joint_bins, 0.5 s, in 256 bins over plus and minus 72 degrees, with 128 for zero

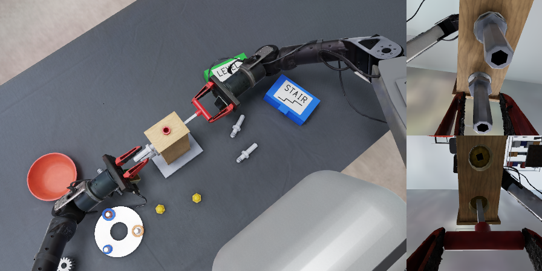R joints 10 137 -97 -89 50 -123, 443 -121 172, -1 100 1, -100 -1 -1, 63. L joints -7 150 -116 81 -65 123, 450 79 163, -5 -98 22, 99 -7 -11, 34. Camera 222 61 919, 21 -17 -96, -63 -77 0

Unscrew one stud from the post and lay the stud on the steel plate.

128 128 128 128 128 128 123 128 128 129 128 128 127 0
